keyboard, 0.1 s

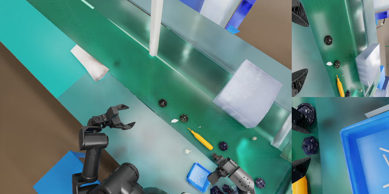R 484 1217 5, 19 97 18, -68 0 74, 55. L -77 997 257, 74 58 34, 42 -1 -91, 92. Camera 1206, 0 94 35, 100 0 0

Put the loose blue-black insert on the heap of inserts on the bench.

R> f1
